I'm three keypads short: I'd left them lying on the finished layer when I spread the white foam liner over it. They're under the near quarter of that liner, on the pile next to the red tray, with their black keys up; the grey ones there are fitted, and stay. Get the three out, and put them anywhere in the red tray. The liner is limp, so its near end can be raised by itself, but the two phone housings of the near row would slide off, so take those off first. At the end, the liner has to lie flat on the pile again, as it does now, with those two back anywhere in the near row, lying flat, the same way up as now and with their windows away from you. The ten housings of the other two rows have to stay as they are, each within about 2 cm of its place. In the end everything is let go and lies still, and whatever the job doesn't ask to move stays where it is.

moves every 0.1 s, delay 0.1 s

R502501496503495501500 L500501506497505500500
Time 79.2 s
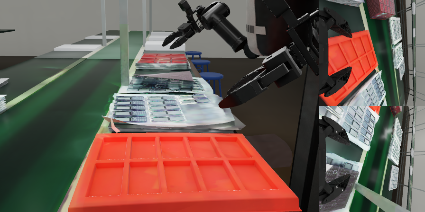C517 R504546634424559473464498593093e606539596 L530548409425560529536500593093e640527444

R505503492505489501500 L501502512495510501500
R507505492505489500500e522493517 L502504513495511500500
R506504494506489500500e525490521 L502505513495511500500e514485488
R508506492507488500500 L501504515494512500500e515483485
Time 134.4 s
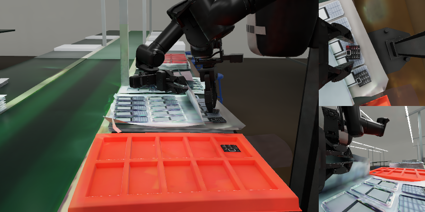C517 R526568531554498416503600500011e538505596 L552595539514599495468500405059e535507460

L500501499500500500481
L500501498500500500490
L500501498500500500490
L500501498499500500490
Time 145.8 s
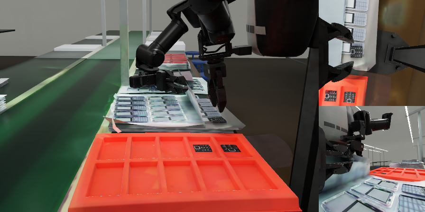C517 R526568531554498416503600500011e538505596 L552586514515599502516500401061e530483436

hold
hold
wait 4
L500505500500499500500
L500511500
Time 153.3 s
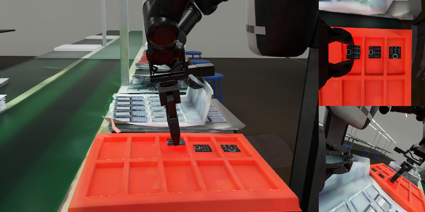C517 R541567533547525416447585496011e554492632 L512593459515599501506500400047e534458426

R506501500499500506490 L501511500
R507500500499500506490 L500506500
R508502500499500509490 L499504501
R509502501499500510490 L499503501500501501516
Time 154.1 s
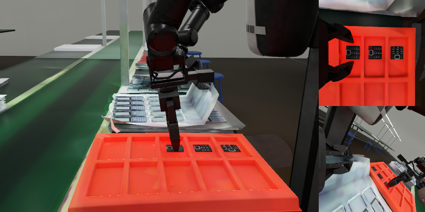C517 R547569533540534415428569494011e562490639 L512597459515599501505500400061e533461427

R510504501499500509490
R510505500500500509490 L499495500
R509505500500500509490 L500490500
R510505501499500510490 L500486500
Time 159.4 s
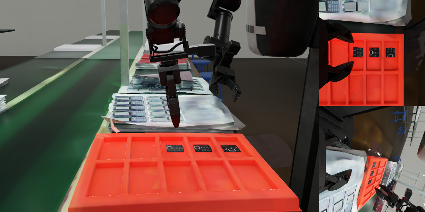C517 R563581535494545411405471492067e584490648 L512579459515599501505500400061e538449423

R498496501
R498496500
R498498500
R498499500
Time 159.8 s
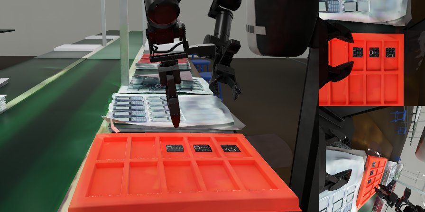C517 R563580534494545411405471492067e584489648 L512579459515599501505500400061e538449423

R498499501
hold
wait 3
R500498500500497502500e499500500
R500492502500490507500e498497501
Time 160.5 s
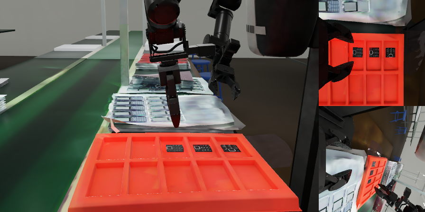C517 R563579535494545411405470491067e584489648 L512579459515599501505500400061e538449423

R500488507502481514500e497493502
R498490518506473520500e497489502
R495497533511467525500e497487503
R488508552517464528500e497485503
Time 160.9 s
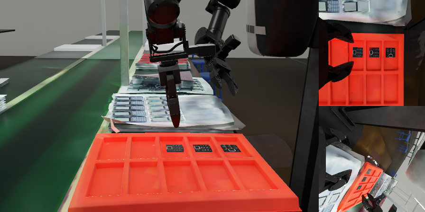C517 R565576538510549413418456465067e583486649 L512579459515599501505500400061e538449423

R476517572524464529500e498484503
R459520591531466530500e499483503
R444514602534471529500e501484503
R436503604534477526500e502485503
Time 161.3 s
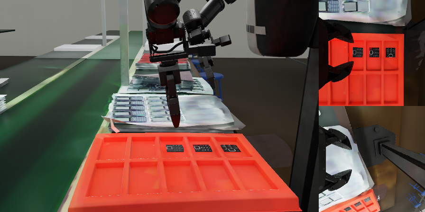C517 R556583573523586454479459412067e583479650 L512579459515599501505500400061e538449423

R437493596532483522500e502488502
R447486576526489517500e501491501
R467487545515494510500e501495501
R487494517505498504500e500498500
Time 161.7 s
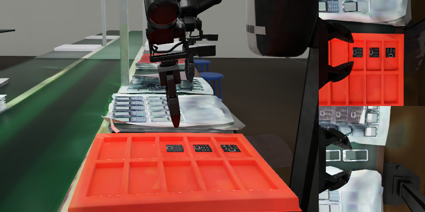C517 R534581609502600497508497400067e583474651 L512579459515599501505500400061e538449423

R497499504
hold
hold
hold
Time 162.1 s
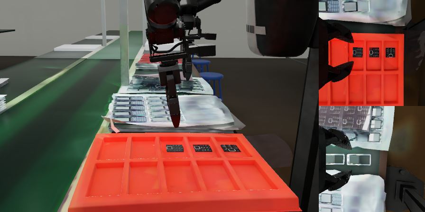C517 R532580611500600500509500400067e584474651 L512579459515599501505500400061e538449423

R500507500
R500513500
R502516499
R502516499
R501515499
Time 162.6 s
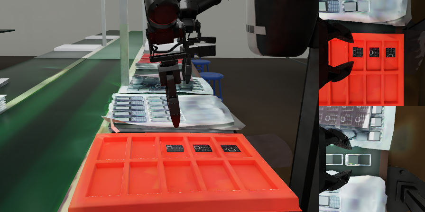C517 R531584611499600500509500400067e583475651 L512579459515599501505500400061e538449423

R502515499
R502515499
R502516500
R501516499
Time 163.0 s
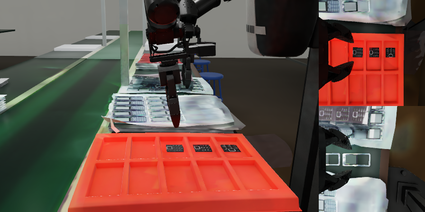C517 R531590611499600500509500400067e581477650 L512579459515599501505500400061e538449423

R502516499500501499500
R502516499
R502516500
R501516499
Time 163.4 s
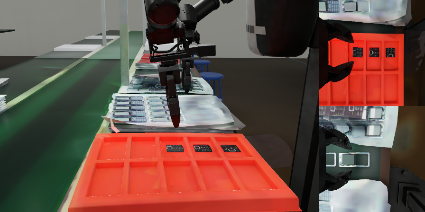C517 R531596611500600500508500400067e579480649 L512579459515599501505500400061e538449423

R501515499
R502510499
R502506500
R501503500500500500473
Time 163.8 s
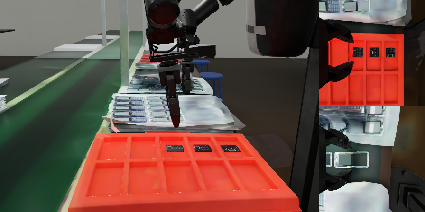C517 R531601611500600500508500400067e578482648 L512579459515599501505500400061e538449423

R501501499500500500473
R501501499500500500479
R501501499500500500487
R502501500500500499487
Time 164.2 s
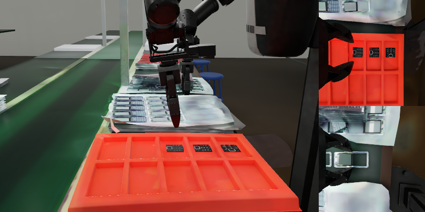C517 R531601611499600500508500400053e577482648 L512579459515599501505500400061e538449423

R501501500500500499487
R501494500
R501488500
R498485500
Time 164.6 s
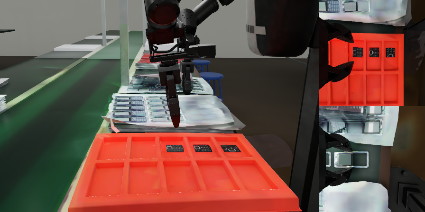C517 R532600611501600500508500400053e578482649 L512579459515599501505500400061e538449423

R496484500
R497485500
R497485500
R498484500
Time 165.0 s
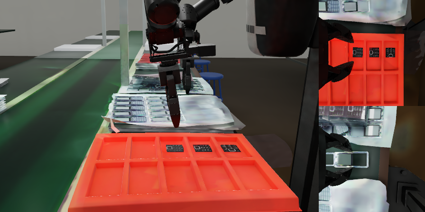C517 R532595611501600500508500400053e579479649 L512579459515599501505500400061e538449423

R497483500
R497484500
R497485500
R497491500
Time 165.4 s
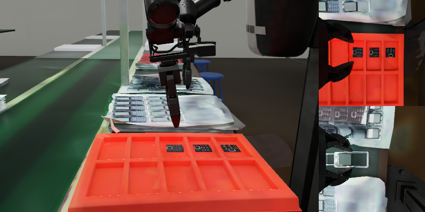C517 R532588611501600500508500400053e581477650 L512579459515599501505500400061e538449423

R497496500
R498498500
R498498500
R498499500
R498499500
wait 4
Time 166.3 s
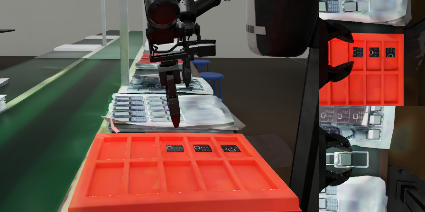C517 R531587611500600500508500400053e581477650 L512579459515599501505500400061e538449423

R498501493500500501490e498501499
R493503474499499502490e490506496
R491505447498498503490e479513492
R494505427498498503490e471518487
R504503418498498501490e466520482
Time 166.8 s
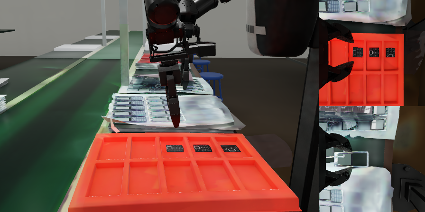C517 R528588601497600500507500400053e577479649 L512579459515599501505500400061e538449423

R515499419e465520479
R524496428499498498490e468519478
R530495441500498496490e472516478
R528495457501499496490e477512481
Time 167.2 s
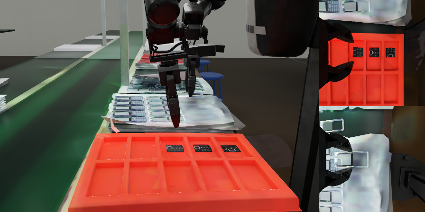C517 R533587567497600499508499400053e563487640 L512579459515599501505500400061e538449423

R519496475501499497490e486507487
R509498490e495503495
R502500498
hold
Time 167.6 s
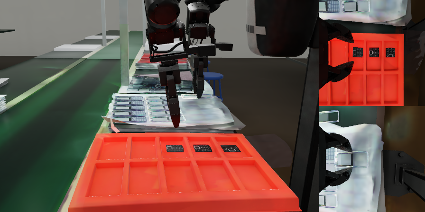C517 R539586558500600500508500400053e557490635 L512579459515599501505500400061e538449423

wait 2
R501506499
R501512499
R501514500
R502513500
